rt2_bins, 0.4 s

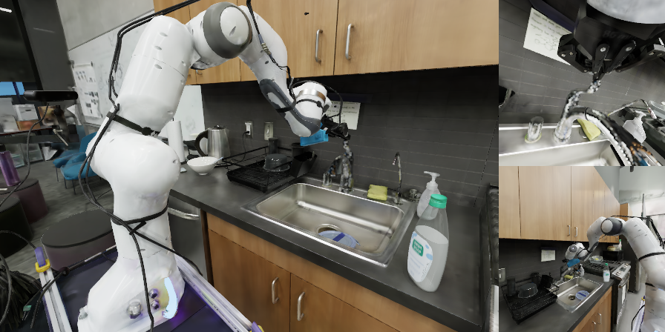R 809 -93 389, 76 -43 -49, -31 -90 31, 9. Camera -157 -500 597, 67 68 -31, 70 -71 -4

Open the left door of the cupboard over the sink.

0 112 134 161 130 128 128 128
